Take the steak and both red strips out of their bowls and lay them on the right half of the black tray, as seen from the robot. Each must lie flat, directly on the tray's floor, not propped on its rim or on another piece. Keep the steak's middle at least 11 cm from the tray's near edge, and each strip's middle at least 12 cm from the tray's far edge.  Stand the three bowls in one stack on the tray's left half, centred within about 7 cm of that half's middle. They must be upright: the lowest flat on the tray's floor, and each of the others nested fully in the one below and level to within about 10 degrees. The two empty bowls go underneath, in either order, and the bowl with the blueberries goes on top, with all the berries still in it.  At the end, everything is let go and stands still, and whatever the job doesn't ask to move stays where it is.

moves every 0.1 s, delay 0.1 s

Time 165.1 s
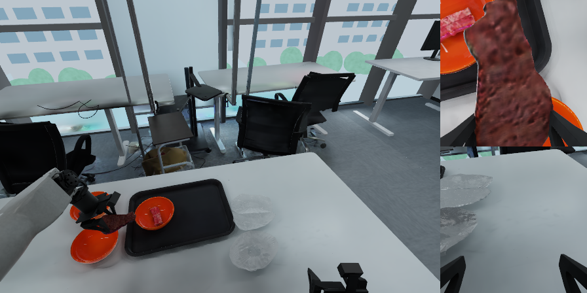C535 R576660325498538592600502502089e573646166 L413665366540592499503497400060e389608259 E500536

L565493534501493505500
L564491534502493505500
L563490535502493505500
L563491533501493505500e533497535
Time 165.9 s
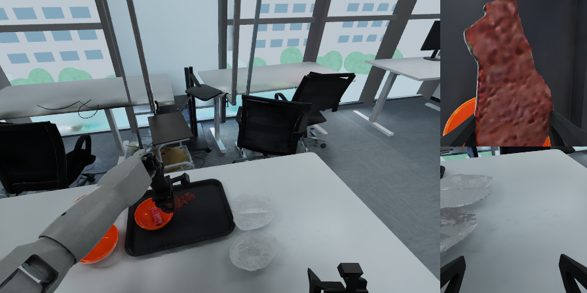C535 R576660325498538592600502502089e573646166 L460666390522597504526498404060e417611284 E500536

L561499532501493504500
L545519522500496503500
L529536514500497502500
L511542506
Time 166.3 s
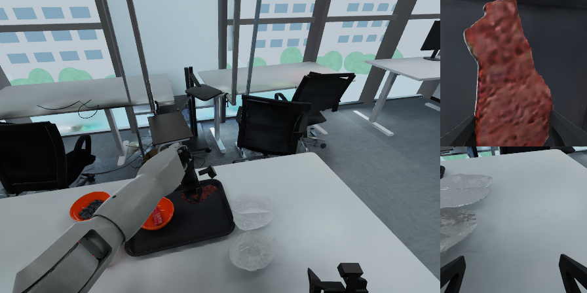C535 R576660325498538592600502502089e573646166 L478670400518598507533501406060e433611293 E500536

L500545499
L497535497
L499524498
L500515501
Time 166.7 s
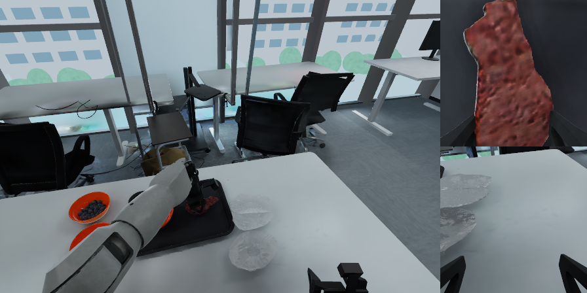C535 R576659327498538592600502501089e572645169 L478688402515599505534500406060e443613297 E500536

L502510503
L503505503501501499524
L502502501500501499524
L499500500500500500515
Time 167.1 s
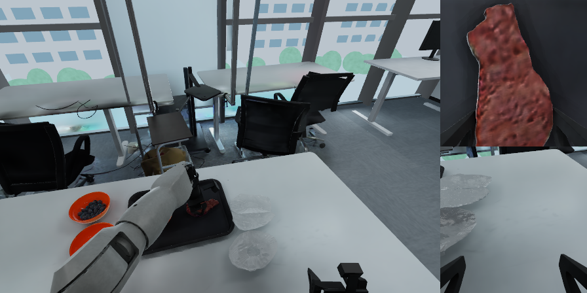C535 R576659327498538592600502501089e572645169 L479689404517598506533500406082e445613297 E500536

L498498501
L499498501
L499498501
L499498501
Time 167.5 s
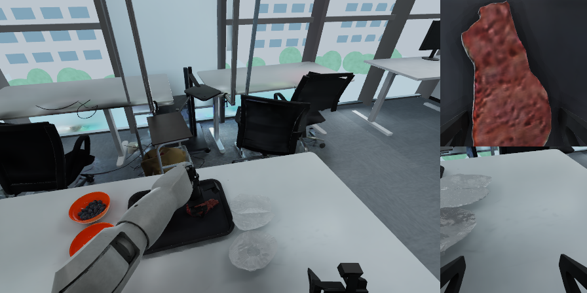C535 R576659327498538592600502501089e572645169 L479690403517598506533500406082e446613297 E500536

L499498501
L498499500
hold
hold
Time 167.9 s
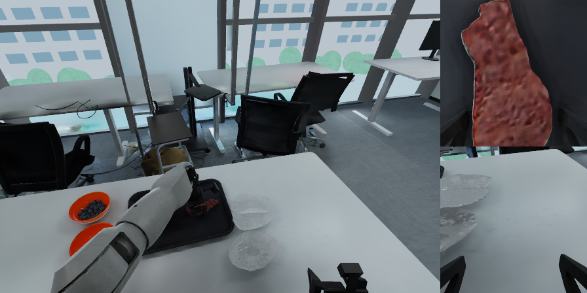C535 R576659327498538592600502501089e572645169 L479690403517598506533500406082e445613297 E500536

hold
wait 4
L498490501
L497482502
L493467500
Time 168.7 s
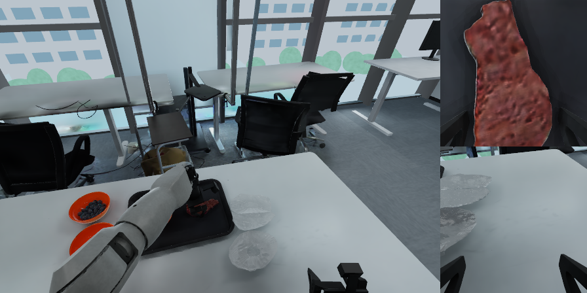C535 R576659327498538592600502501089e572645169 L479688403517598506533500406082e444613297 E500536

L490457499
L479450497501510501500
L469449496502520503500
L462462496503526504494
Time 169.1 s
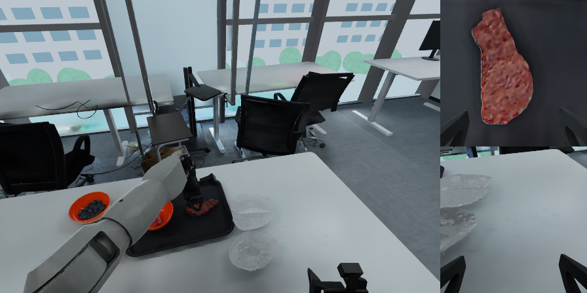C535 R576659327498538592600502501089e572645169 L475671400517599503519500402082e432609296 E500536

L461475496503529504494
L464484493502530505490
L466487492502531505494
L468486493502531504492
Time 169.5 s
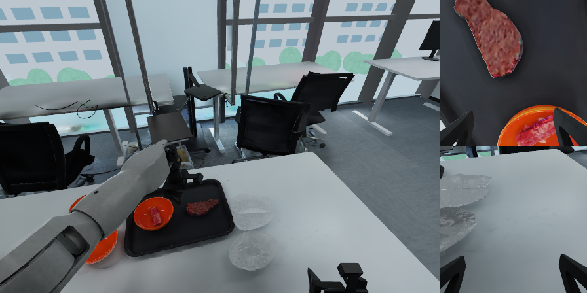C535 R576659327498538592600502501089e572645169 L462664398513599502481504402072e421604295 E500536

L466484494502531504495
L466482495502531505493
L464482495502530505500
L465486495502530505493
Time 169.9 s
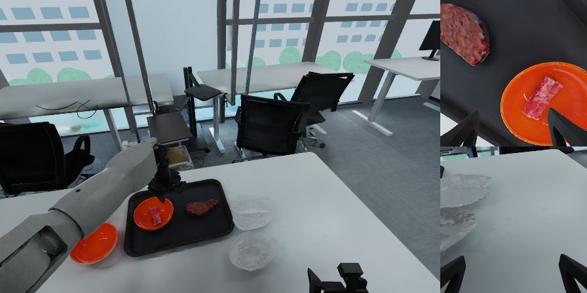C535 R576659327498538592600502501089e572645169 L449659395507600499435504424061e412599292 E500536

L466489494502530505495e475481493
L472505495501524504495e481486494
L477516497501518503500
L488520500501509501500
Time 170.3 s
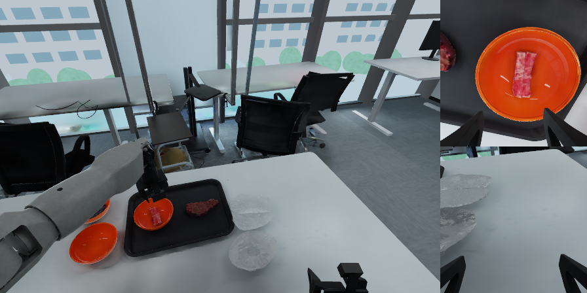C535 R576659327498538592600502501089e572645169 L439660393501600501412502453054e405595290 E500536

L496522498
L500515498
L501507498
hold
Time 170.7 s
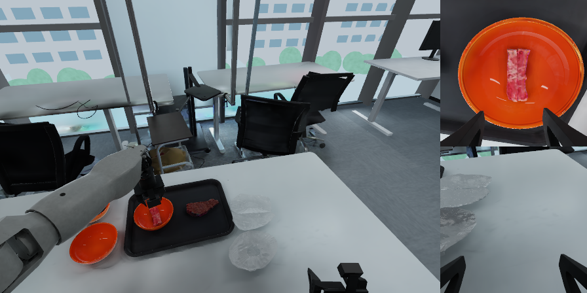C535 R576659327498538592600502501089e572645169 L437666392501600500411501455054e405596289 E500536

L501498501
L501498501
hold
hold
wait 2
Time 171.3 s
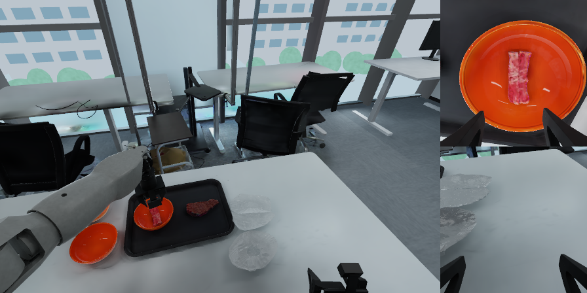C535 R576659327498538592600502501089e572645169 L438666392501600500411501455054e406597290 E500536

L498515499500499501500
L496532498500497501500
L497542495
L500546492
L501536494
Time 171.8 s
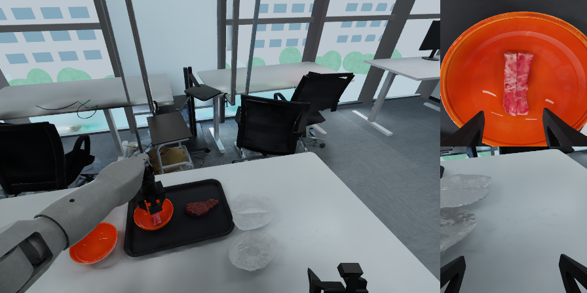C535 R576659327498538592600502501089e572645169 L436677393501600501412501453054e408600290 E500536

L502524498
L501517499500499500495
L501514500500499500495e504497504
L500508499500500500491e501495504
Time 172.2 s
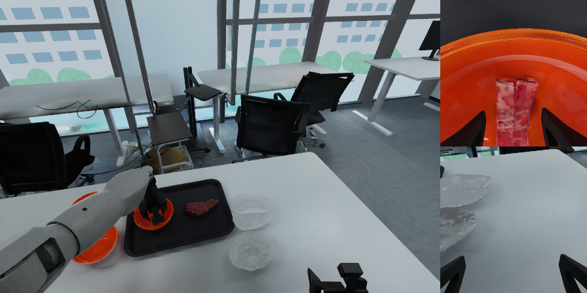C535 R576659327498538592600502501089e572645169 L437688391501600500412501452049e412603290 E500536

L498501501500500501491
L499499501500499500491
L499500500500500500491
L500499500500500500491
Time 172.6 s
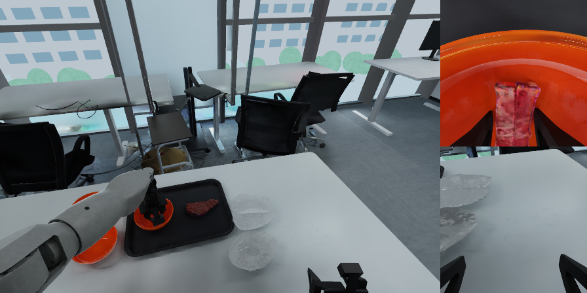C535 R576659327498538592600502501089e572645169 L437689391500600500412500452036e412602291 E500536

L500499500500500500491
L500499500500500500491
L500499500500500500491
L500499500500500500491
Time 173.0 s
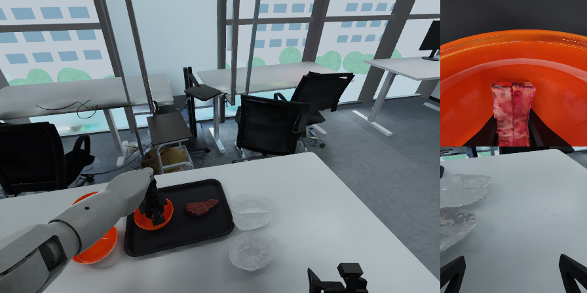C535 R576659327498538592600502501089e572645169 L437689391500600500412500452024e412602291 E500536

L501499500500500500491
L500499500500500500495
L500499500500500500495
L500481500500500500495
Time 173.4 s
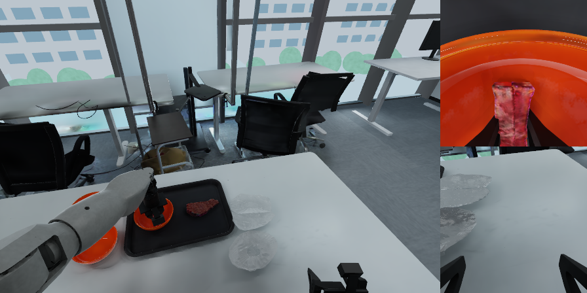C535 R576659327498538592600502501089e572645169 L437689391500600500412500452022e411601290 E500536

L500463500500500500505
L507446501501494500500
L510435503502487501500
L527451501502479500500
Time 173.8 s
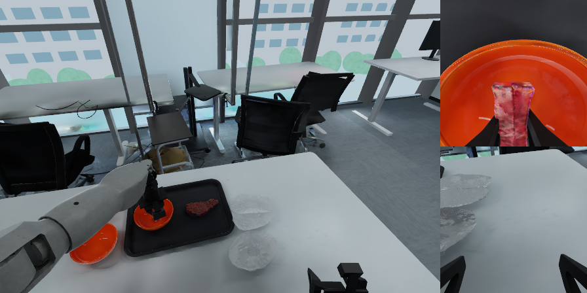C535 R575662325499538592600502500089e570648166 L438676388499600499417499445022e406602288 E500536

L537472497501473500500
L546491493500471499500
L551503490499472499500
L549505490499471499500
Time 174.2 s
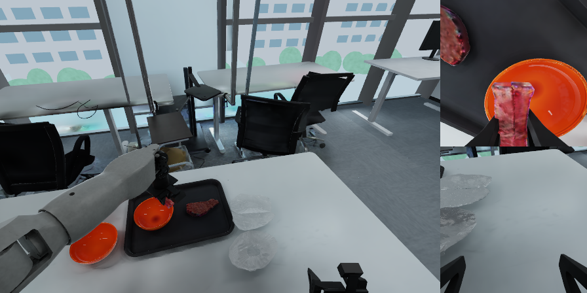C535 R575662325499538592600502500089e570648166 L451667389500600501443501418022e407601289 E500536

L547502491500471499500
L546500492500471499500
L545500492500470500500
L546503492500471500500e521506508
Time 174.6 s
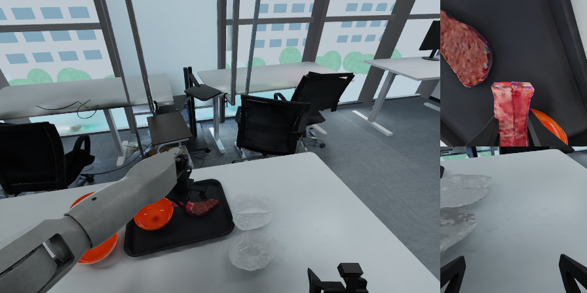C535 R575662325499538592600502500089e570648166 L470668385499600501490501400022e416606291 E500536

L547505491499471499500e523507507
L538520494500476500500
L531534497501482500500
L516546495499491500500
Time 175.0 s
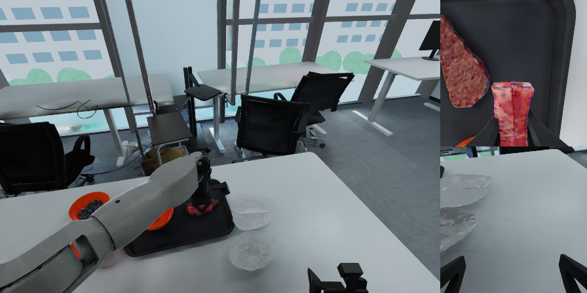C535 R575662325499538592600502500089e570648166 L486673384500600503525503403022e425611292 E500536

L505551491497498500500
L498540494
L498526498
L500517500e512512494
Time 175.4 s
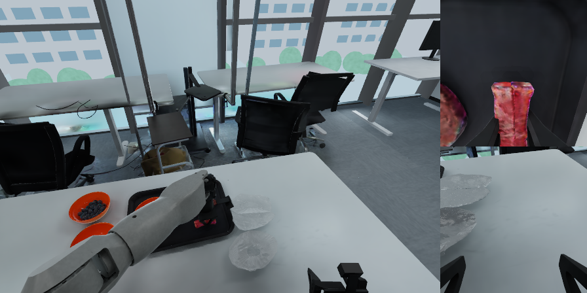C535 R575662325499538592600502500089e570648166 L487690381499600500527500404022e432618290 E500536

L502512502e513511494
L504509498500500499527
L504507495499500500527
L501503497499500500516
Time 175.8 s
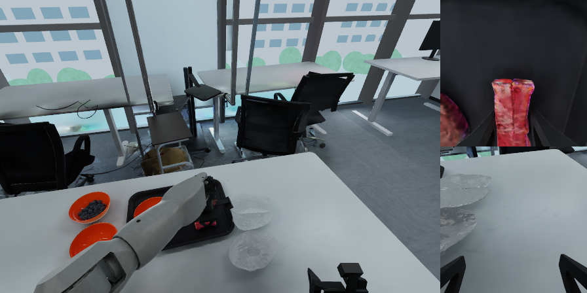C535 R575662325499538592600502500089e570648166 L488693382500600501527500404046e435621289 E500536

hold
hold
L498500500
hold
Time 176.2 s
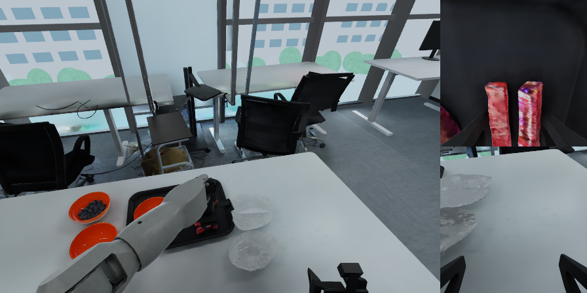C535 R575662325499538592600502500089e570648166 L488694382500600500527500404047e436622288 E500536

hold
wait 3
L499490501
L499481503
L497466503
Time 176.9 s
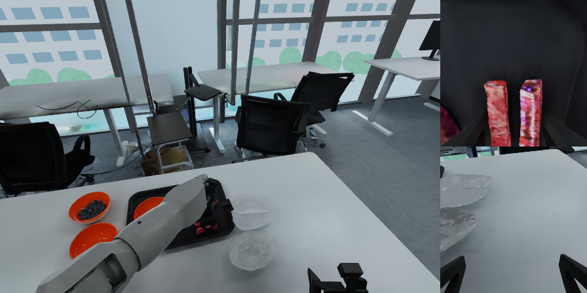C535 R575662325499538592600502500089e570648166 L487693381500600499527499404047e435621289 E500536

L500453504
L485447497503501500500
L469449489505502501500
L446467478506503502500e439493471
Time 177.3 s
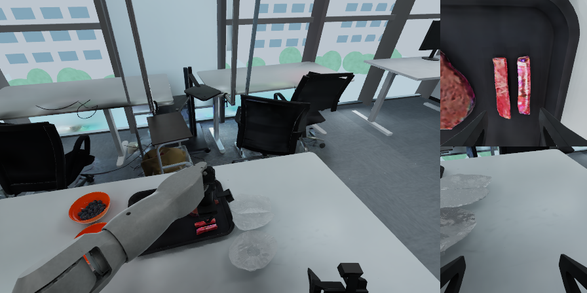C535 R575662324499538592600502500089e570648166 L486673380501600502524502403047e424616288 E500536

L432483472506504502500e435498459
L427496464505504502500e434500450
L426499459505505502500e435496445
L425495459506506502495e436492441
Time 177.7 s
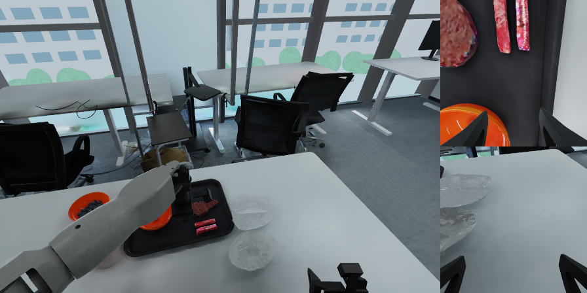C535 R575662325499538592600502500089e570648166 L462669371499600509521509403047e403614276 E500536

L424490459507506501495e437486438
L420490458507506502500e437480434
L416491455507506502500e438474430
L414492452507507502500e439466427
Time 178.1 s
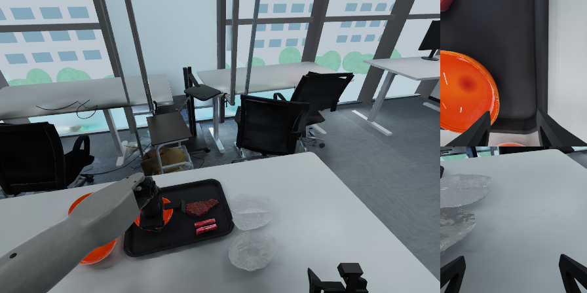C535 R575662325499538592600502500089e570648166 L441665361500598517515517403043e386610259 E500536

L412491451507507502500e440457425
L415490452507507503495e444450428
L431491460506506503495e456454441
L434491461505506502500e459448445
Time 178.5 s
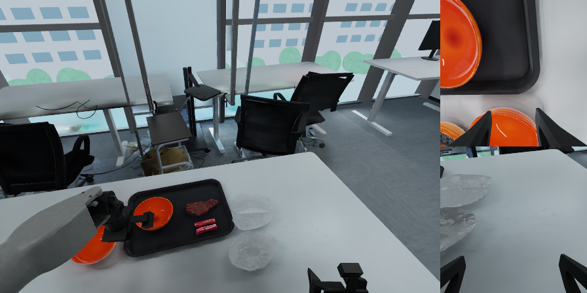C535 R575662325499538592600502500089e570648166 L423664352500597524510523403039e373602244 E500536

L447493468504505502500e469454457
L448494469503504502500e472450461
L459495474502503502500e479457470
L460496476502503502500e482454474
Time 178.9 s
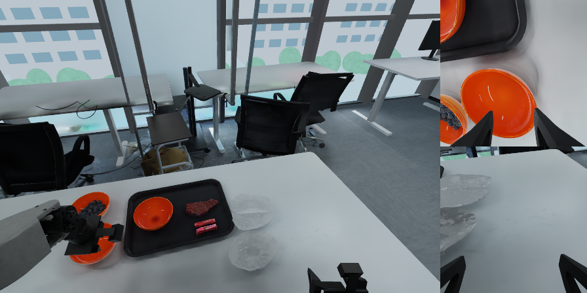C535 R575662325499538592600502500089e570648166 L405661343501596530504530405038e363588230 E500536

L468497480502503502500
L468509482501502502500
L468519485502502501500
L482524490
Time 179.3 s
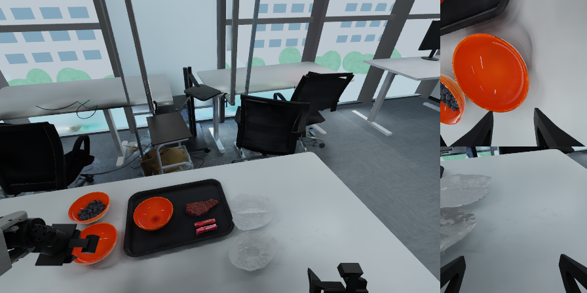C535 R575662325499538592600502500089e570648166 L392661337502593536499536407038e358575222 E500536

L490526493
L501514500
L506505501
L503499501
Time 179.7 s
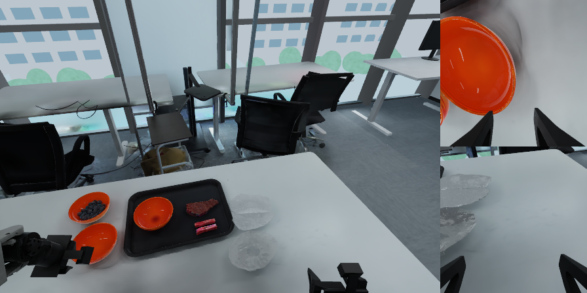C535 R575662325499538592600502500089e570648166 L389669335501594534500534406038e358576221 E500536

hold
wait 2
L503511504
L505524509500501500500
L508530512
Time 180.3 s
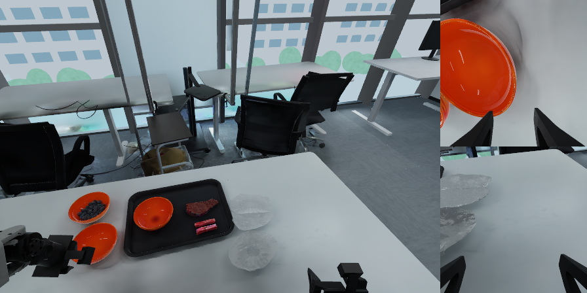C535 R575662325499538592600502500089e570648166 L388672337500594535498535406038e359580222 E500536

L508531509
L505522507500500499495
L502515507500500500495
L501510507500500500494
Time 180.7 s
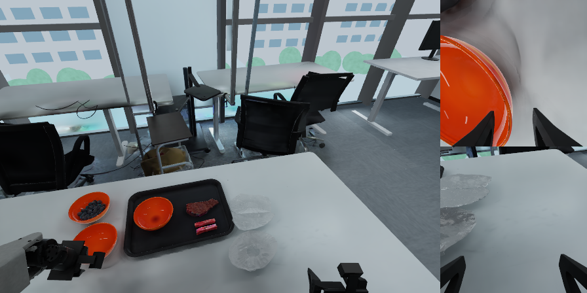C535 R575662325499538592600502500089e570648166 L391683339501594533498533406032e363590224 E500536

L500510508
L501506505501500500470
L502502502500500500471
L502500500500500500486
